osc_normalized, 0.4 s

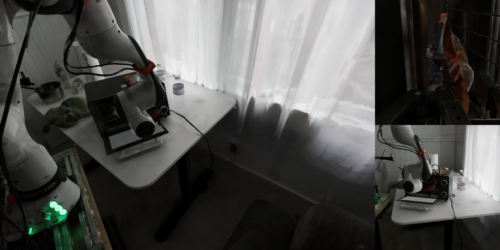R 381 282 125, 14 96 -25, -5 -24 -97, 31. Camera 178 -563 647, 41 65 -63, 82 -57 -6

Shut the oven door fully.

[-0.011, -0.078, -0.004, -0.027, -0.003, 0.010, 0.31]
